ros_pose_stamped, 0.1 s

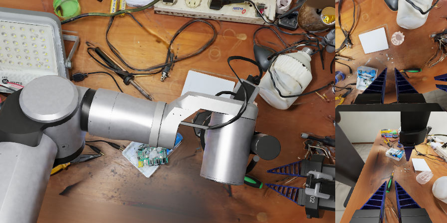R 229 -184 110, 0 87 -50, 100 0 0, 25. L 306 -72 101, 20 -8 -98, -35 -94 0, 24. Camera 182 24 1011, 17 3 -99, 15 -99 0
right_pose: {position: {x: 0.2288, y: -0.1839, z: 0.1097}, orientation: {x: -0.613, y: -0.610, z: -0.355, w: 0.354}}
right_gripper: {position: 0.0249}
left_pose: {position: {x: 0.3065, y: -0.0723, z: 0.1009}, orientation: {x: 0.979, y: -0.175, z: 0.105, w: 0.021}}
left_gripper: {position: 0.0242}

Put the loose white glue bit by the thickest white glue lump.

finished: true
